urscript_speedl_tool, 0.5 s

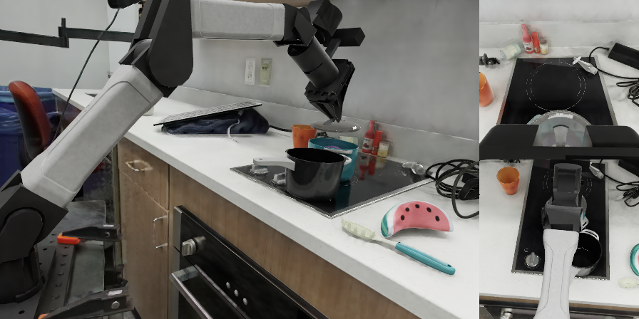R 222 92 715, 68 56 48, 58 0 -82, 10. Camera 234, 2 28 96, 100 -7 0

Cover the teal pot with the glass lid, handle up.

speedl(in_tool([-0.023, 0.001, 0.022, 0.00, -0.05, 0.01]), a=5)
rq_move(255)
